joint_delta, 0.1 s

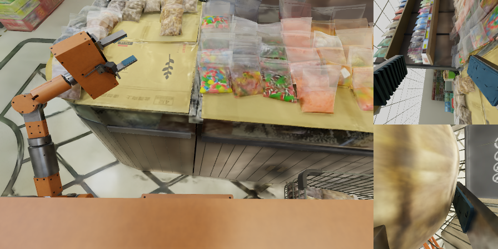R joints 95 -105 8 -101 5 44 -83, 14 -771 -247, 0 -67 -74, -31 -71 63, 35. L joints -102 -91 87 -122 113 -62 -47, 512 174 263, 62 -78 10, 6 -8 -99, 73. Torso joints 100. Base. Camera 63 0 575, 53 0 -85, 1 -100 0

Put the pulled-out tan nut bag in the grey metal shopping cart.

R500501500508501493499465 L500500500500500500500499 B500500500
